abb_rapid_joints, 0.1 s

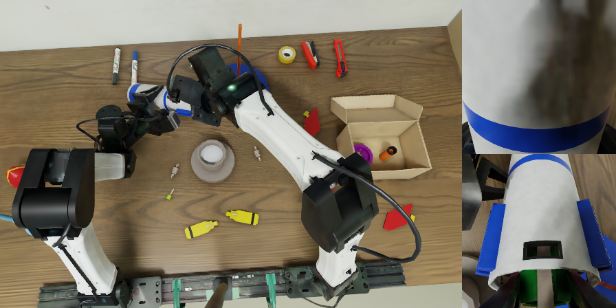R joints 32 113 98 -41 -5 -42, 432 30 174, 41 37 -83, 90 -32 30, 30. L joints -4 119 49 57 33 67, 490 131 104, 77 -60 -22, -46 -29 -84, 69. Camera 54 -25 835, 34 -2 -94, -7 -100 0
T_ROB_R: MoveAbsJ [31.8,113.1,98.1,-40.8,-5.5,-42.4], vmax, fine, tool0;
T_ROB_R: g_MoveTo 29.7;
T_ROB_L: MoveAbsJ [-4.2,119.0,48.6,56.7,33.5,67.0], vmax, fine, tool0;
T_ROB_L: g_MoveTo 68.9;

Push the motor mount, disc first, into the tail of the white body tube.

T_ROB_R: MoveAbsJ [32.0,113.1,98.0,-40.7,-5.1,-41.9], vmax, fine, tool0;
T_ROB_R: g_MoveTo 45.1;
T_ROB_L: MoveAbsJ [-4.2,119.0,48.6,56.7,33.4,67.0], vmax, fine, tool0;
T_ROB_L: g_MoveTo 28.4;
